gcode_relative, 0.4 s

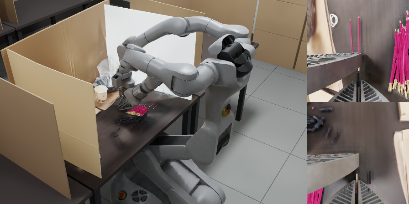R 590 -34 24, 0 10 -99, 100 0 0, 1. L 580 12 28, 67 8 -74, -74 7 -67, 3. Camera -581 1275 1230, 49 -67 -56, -81 -59 0

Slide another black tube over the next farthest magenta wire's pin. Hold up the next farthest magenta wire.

T1 G91 G1 X0.1 Y1.4 Z-0.7 A0.0 B0.0 C0.0 S0.0
T2 G91 G1 X0.4 Y-1.5 Z0.5 A-0.1 B-0.5 C0.0 S0.4
